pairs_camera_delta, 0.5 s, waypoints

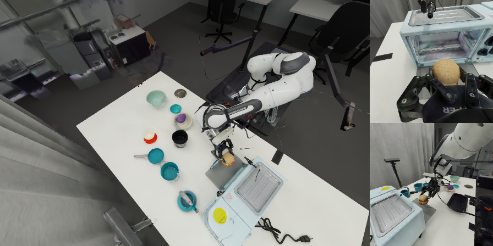R 262 212 862, 54 84 11, -79 55 -29, 65. Camera 990, -1 -53 -85

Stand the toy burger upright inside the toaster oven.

position x=+1 y=+35 z=+3 rotation rx=-1.4 ry=-4.0 rz=-1.8 grip=-40
